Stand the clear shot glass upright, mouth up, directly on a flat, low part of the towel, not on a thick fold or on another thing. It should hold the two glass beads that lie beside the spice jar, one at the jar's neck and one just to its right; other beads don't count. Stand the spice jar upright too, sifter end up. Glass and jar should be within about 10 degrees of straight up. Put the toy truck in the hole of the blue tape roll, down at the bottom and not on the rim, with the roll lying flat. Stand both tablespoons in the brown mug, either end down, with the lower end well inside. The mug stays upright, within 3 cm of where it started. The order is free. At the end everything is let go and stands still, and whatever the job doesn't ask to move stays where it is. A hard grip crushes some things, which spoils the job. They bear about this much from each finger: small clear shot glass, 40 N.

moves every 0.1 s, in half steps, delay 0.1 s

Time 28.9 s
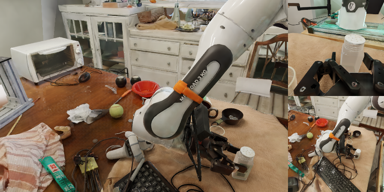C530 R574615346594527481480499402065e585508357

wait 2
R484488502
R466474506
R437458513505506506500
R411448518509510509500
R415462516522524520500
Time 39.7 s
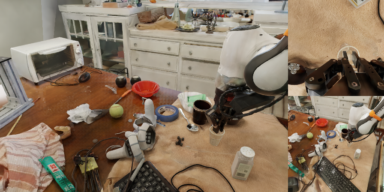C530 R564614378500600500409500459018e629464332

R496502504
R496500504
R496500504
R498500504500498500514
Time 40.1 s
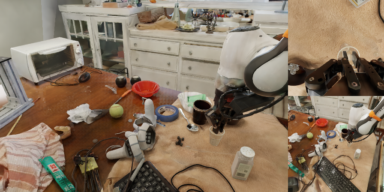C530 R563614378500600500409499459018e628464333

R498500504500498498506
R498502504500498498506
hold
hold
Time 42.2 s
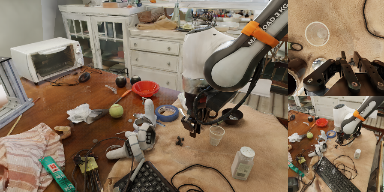C530 R542617374510599493431501427028e614471339

R469530493496492500500
R479508492
R487498489
R491496489
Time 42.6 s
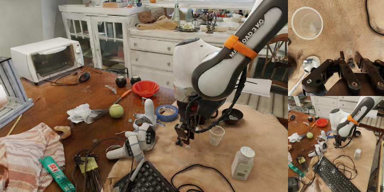C530 R538623375511599491434500424030e608476343

R492498487
R494498487
R495498491
R497500494
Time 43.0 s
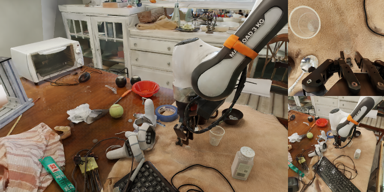C530 R537622374511599491435500424030e608476343

R500500498
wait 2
R502516502
R504532502
R504544502
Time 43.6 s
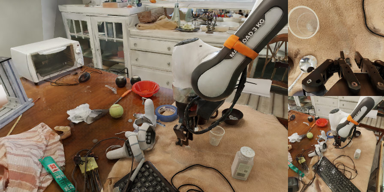C530 R537623373511599491436500424030e608476343

R504550502
R504548504
R502542504
R501530506
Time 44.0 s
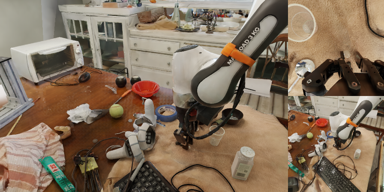C530 R537628372511599490435499424030e606478345

R501520508
R500500500500500500500
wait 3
R500482500
R498462502500498500500
R490442515505478506500
R483428526507460511500
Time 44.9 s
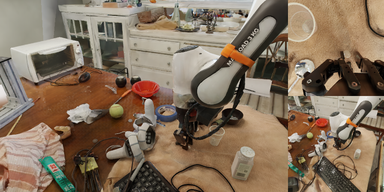C530 R537627373510599490436499423030e606478345

R480438533510446515526
R482456536510440517526
R487482532510448515523
R493504529508458513513
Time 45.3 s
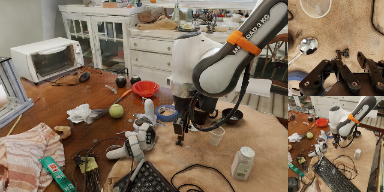C530 R532618377505600497456499410047e609475342

R500512516505472507500
R503512508503484506500
R502510504502490504500
R502508502500494504500
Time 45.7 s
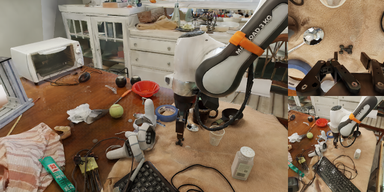C530 R532618380501600499468500405056e610474343

R502508502
R502508504
R502508504
R502506502
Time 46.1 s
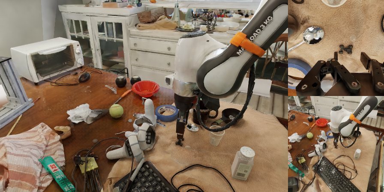C530 R532618380500600499470500405056e610475343

hold
hold
hold
hold
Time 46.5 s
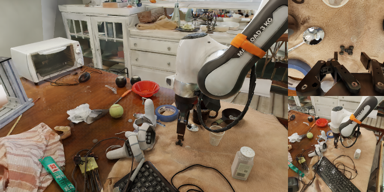C530 R532619380500600499471499404056e610475344

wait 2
R498520504500506500500
R496540504500510500500
R496554504500512498500
R497562506502510498500
R497552508502508498500
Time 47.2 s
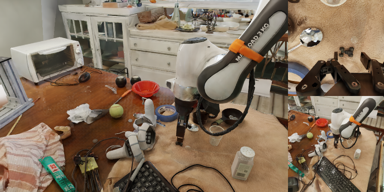C530 R532623380499600499469499405056e609476345

R493540509502508498500
R489524507502506498500
R489510507504506500500
R489502507504506500500
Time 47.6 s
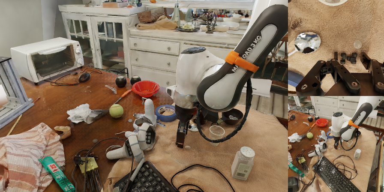C530 R533629380500600498468498405056e606480348

R491500507504506500500
R493500507504506498500
R495500507502506498500
R494500505502504498460
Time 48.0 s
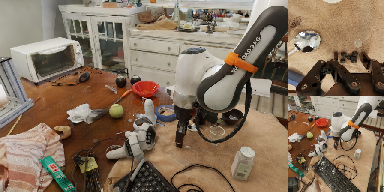C530 R532629380499600499467499406056e605480348

R496502502500502498460
R500502502500502498460
R502502502500500498460
R504502500500500498462
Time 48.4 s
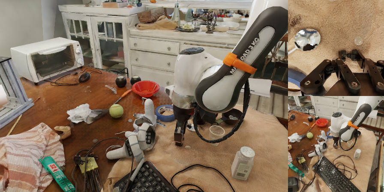C530 R531629381499600500466500406038e604480347

R504500500500500498462
R504500500500500498462
hold
hold
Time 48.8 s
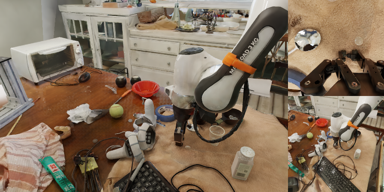C530 R531630381500600500466500406038e604480347

hold
hold
R500478502
R500456504
R492438539500514500490
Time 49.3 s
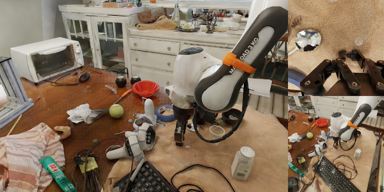C530 R531629381501600500466500406038e604480347

R486424572500526502490
R478426611498540502490
R475438634498548504490
R470458646496552504490
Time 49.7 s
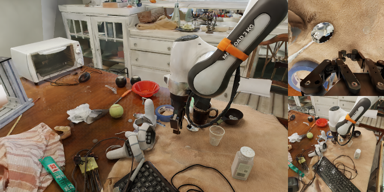C530 R530621392501600501454502411038e606479348

R465476649496554504490
R459500637496552502490
R456516626494548503490
R460534589494536503490
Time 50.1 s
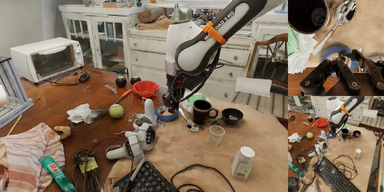C530 R528615414501600502433503426038e605483353

R466544556494524505490
R473538527494514505490
R481524508494508505490
R484510502496504504490
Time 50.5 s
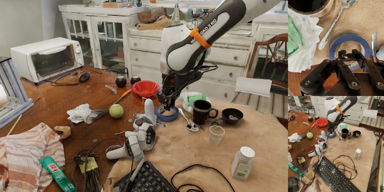C530 R525620423502600501424503434038e600490358

R486500500496502504490
R488496497496502504490
R490496497496502504490
R493500495
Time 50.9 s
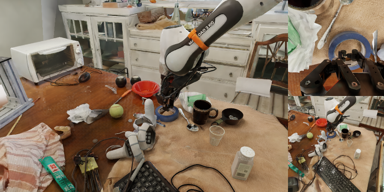C530 R524621424502600501424502435038e599491358

R495502494
R498502496
hold
hold
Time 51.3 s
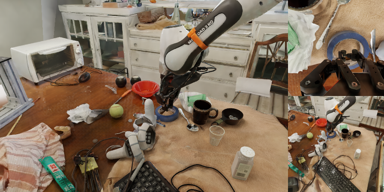C530 R523621423501600500423501436038e599491358

hold
hold
hold
hold
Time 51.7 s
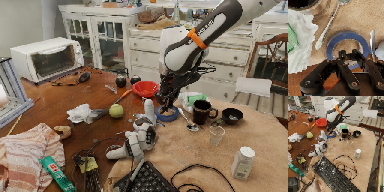C530 R523621423500600500423500436038e599491359

hold
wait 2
R498516500
R498532500
R496546500
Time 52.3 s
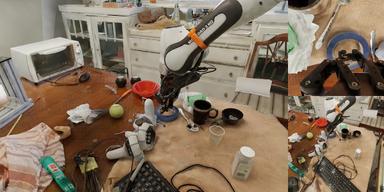C530 R523621423500600500424500436038e599492359

R494554503
R493546505
R491536505
R491520507
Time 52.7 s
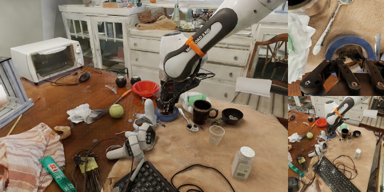C530 R524628423502600498424500436038e598495360

R491508507
R493504507
R494504505
R494504505
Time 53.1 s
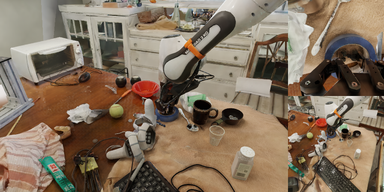C530 R523629423501600499424500436038e597496361

R496504502
R498504500502500502514
R500504500500500500507
R502502498500500500507
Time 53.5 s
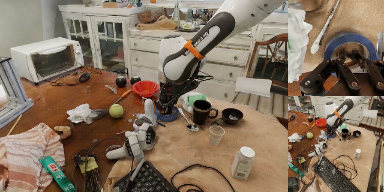C530 R522630424500600500424500436041e597496361

hold
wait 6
R502474498
R502452498
R505418491500504500500
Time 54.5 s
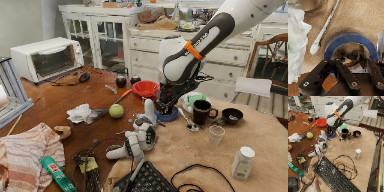C530 R522630424500600500424500436045e597496361

R512388481500508500500
R531402432498532500500
R551428385496554500500
R569464347496572498500
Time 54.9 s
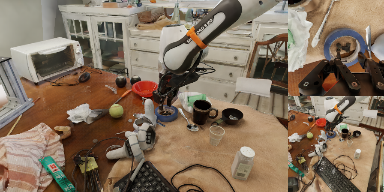C530 R520618421497600500419498441045e600490357

R575490330498580500500
R579504328498584502500
R579510332498586504500
R575514349498580504483
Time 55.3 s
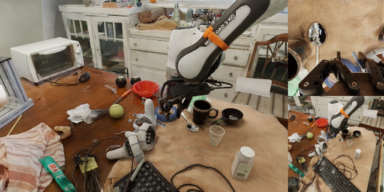C530 R527618398496600499404496474045e604480346

R571514363500574504483
R556510395500560504486
R545506420500548504500
R529496456500532504500
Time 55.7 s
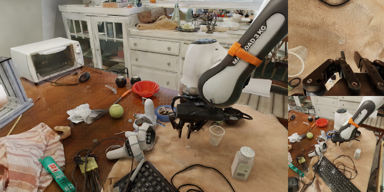C530 R535623379494600500400494507028e607474337

R518488482500520502500
R511484495500512502500
R506482501500508502500
R504484500500508500500
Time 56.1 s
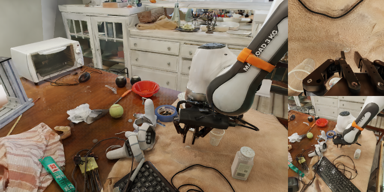C530 R537624375493600501401493515028e608473335

R504486498500506500500
R504488496
R504492496
R504496496
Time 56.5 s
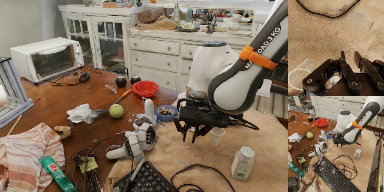C530 R537622375493600501402492518028e609473335

R504498498
hold
hold
hold
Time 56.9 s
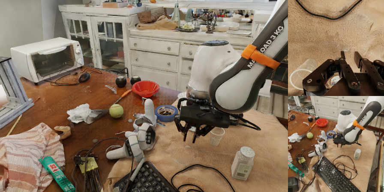C530 R538622374493600501402493518028e610472334

hold
hold
hold
hold
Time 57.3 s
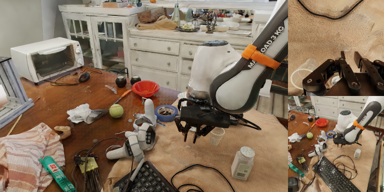C530 R538622374493600501402493518028e609472335

R496516502
R496534502
R496544502
R494552503
R491550505
R487546506
R483534506
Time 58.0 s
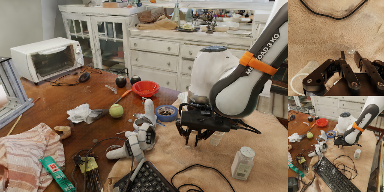C530 R540626374495600501402495518028e607474335

R481526506
R480520504
R480516504
R482516504
